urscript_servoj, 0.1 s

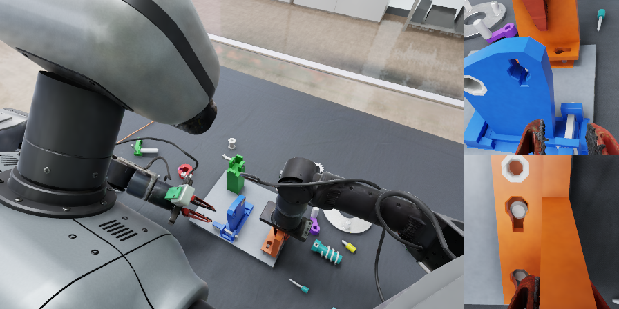R joints 20 143 -48 -24 -93 95, 309 -158 72, 2 0 -100, 0 -100 0, 14. L joints 7 132 -43 84 25 -23, 259 16 98, 24 -90 -36, -96 -17 -22, 20. Camera 4 -197 696, 57 33 -76, 50 -87 0
servoj([0.3456, 2.5022, -0.8405, -0.4166, -1.6211, 1.6617]) # right
rq_move(213) # right
servoj([0.1302, 2.2974, -0.7591, 1.4632, 0.4282, -0.3941]) # left
rq_move(196) # left

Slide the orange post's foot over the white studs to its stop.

servoj([0.3218, 2.5007, -0.8486, -0.4300, -1.6075, 1.6505]) # right
rq_move(255) # right
rq_move(199) # left
